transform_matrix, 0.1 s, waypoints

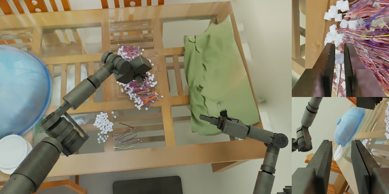R 373 -234 211, 39 92 1, 46 -19 -87, 16. L 646 -24 64, 14 -47 -87, -22 84 -49, 8. Camera 80 10 1207, 37 -2 -93, -8 -100 -1
right matrix: 0.799 0.461 0.386 0.373 -0.338 -0.187 0.923 -0.234 0.497 -0.868 0.007 0.211; gripper: 0.016
left matrix: -0.965 -0.223 0.136 0.646 -0.261 0.841 -0.473 -0.024 -0.009 -0.492 -0.870 0.064; gripper: 0.008

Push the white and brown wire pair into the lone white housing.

right matrix: 0.802 0.463 0.378 0.373 -0.329 -0.186 0.926 -0.234 0.499 -0.867 0.003 0.211
left matrix: -0.965 -0.226 0.132 0.646 -0.261 0.842 -0.471 -0.026 -0.005 -0.489 -0.872 0.049; gripper: 0.003
